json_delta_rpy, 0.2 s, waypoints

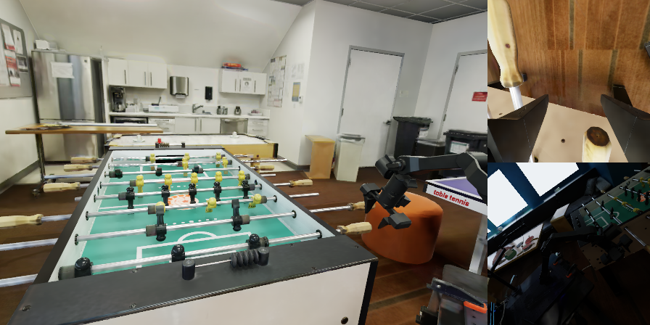R 400 -368 86, 33 -22 -92, -78 48 -40, 66. Camera 254 598 478, 59 -77 -24, -78 -62 6

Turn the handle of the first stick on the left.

{"arm": {"position": {"x": -2.9, "y": 42.2, "z": -9.5}, "rotation": {"roll": 6.5, "pitch": 7.5, "yaw": 2.4}}}
